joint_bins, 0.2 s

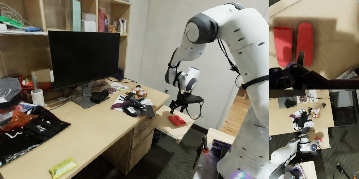R joints -7 39 -34 -128 65 152 -63, 370 359 39, -3 10 -99, -86 51 7, 88. Camera -580 163 603, 78 47 -42, 55 -83 11

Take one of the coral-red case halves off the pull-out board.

129 137 126 135 127 128 134 255
